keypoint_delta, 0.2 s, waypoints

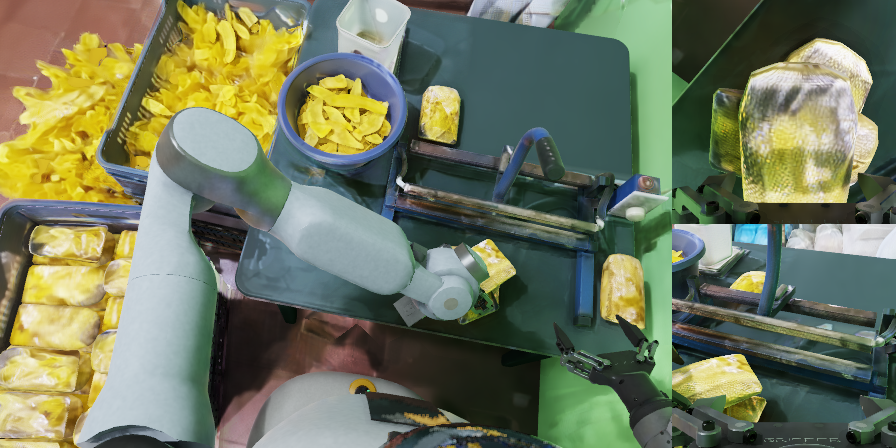R 405 812 119, -12 58 80, 99 3 12, 103. L 252 930 216, 37 90 24, -54 -1 84, 95. Camera 1027, 0 94 33, 100 0 0

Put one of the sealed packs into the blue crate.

L500502501517501471482499526
